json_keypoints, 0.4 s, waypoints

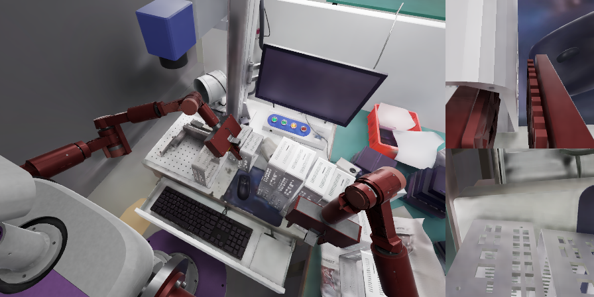R 321 -418 126, -1 2 -100, 7 100 2, 92. L 514 -115 100, -6 -67 -74, -100 7 2, 10. Camera 75 -249 789, 52 25 -81, 44 -90 0
{"right": {"points": [321.9, -420.7, 246.3, 316.8, -473.9, 125.1, 324.6, -362.2, 127.5]}, "left": {"points": [520.6, -34.0, 188.0, 498.8, -114.0, 100.0, 528.3, -116.0, 99.4]}}

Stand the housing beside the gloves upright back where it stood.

{"left": {"points": [522.3, -13.7, 208.8, 495.8, -93.3, 121.0, 533.6, -95.9, 120.0]}}
